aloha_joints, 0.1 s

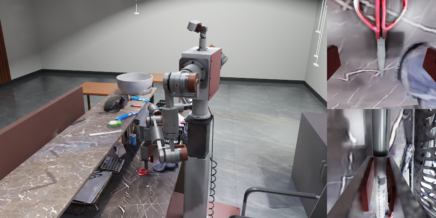R joints 126 -93 -142 -66 13 106 48, 327 -174 38, -1 -34 -94, -4 -94 34, 12. L joints -86 -88 150 -107 3 103 -62, 270 188 73, -1 1 -100, 5 -100 -1, 84. Camera -429 1654 1043, 36 -87 -34, -93 -38 0
[-1.494, -1.536, 2.619, -1.860, 0.044, 1.798, -1.082, 1.00, 2.201, -1.619, -2.484, -1.150, 0.227, 1.854, 0.839, 0.14]

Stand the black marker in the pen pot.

[-1.496, -1.538, 2.623, -1.861, 0.047, 1.799, -1.082, 1.00, 2.203, -1.619, -2.477, -1.167, 0.230, 1.866, 0.843, 0.09]
